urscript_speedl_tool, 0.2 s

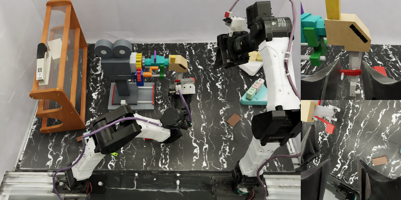R 233 633 528, -40 82 41, 90 28 33, 46. L 84 706 521, -4 -25 97, 100 -2 3, 34. Camera 921, -3 85 52, 100 4 0

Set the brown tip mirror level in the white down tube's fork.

speedl(in_tool([0.000, 0.000, 0.000, 0.00, 0.00, 0.00]), a=5) # right
rq_move(120) # right
speedl(in_tool([0.001, 0.001, -0.003, -0.01, -0.01, -0.01]), a=5) # left
rq_move(159) # left
